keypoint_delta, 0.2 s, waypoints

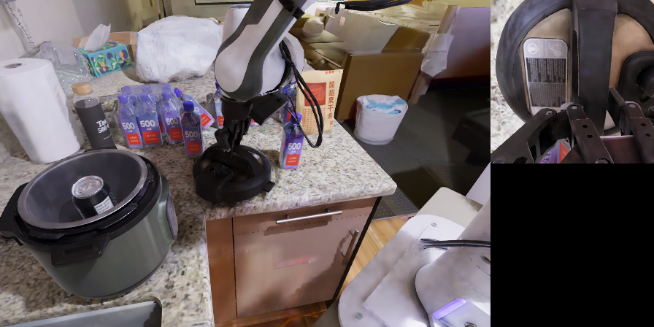R -35 415 590, -11 99 3, -53 -3 -85, 31. Camera 522, 0 62 79, 100 0 0

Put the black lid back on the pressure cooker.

R497419501483499478515501530
